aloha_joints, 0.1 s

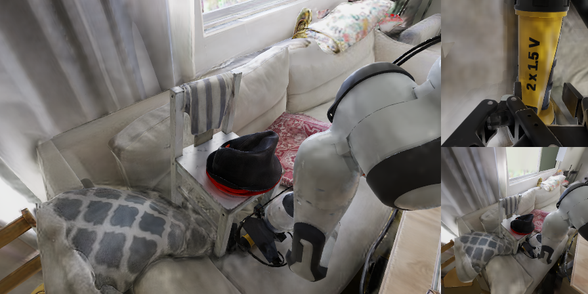R joints 38 89 -10 -103 30 203 114, 476 103 -1, 34 -19 -92, 90 -21 37, 51. Camera 263 537 842, 49 -54 -68, -78 -63 -6
[0.670, 1.554, -0.175, -1.798, 0.525, 3.546, 1.986, 0.58]

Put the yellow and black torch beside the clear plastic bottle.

[0.660, 1.612, -0.182, -1.723, 0.525, 3.526, 1.991, 0.57]
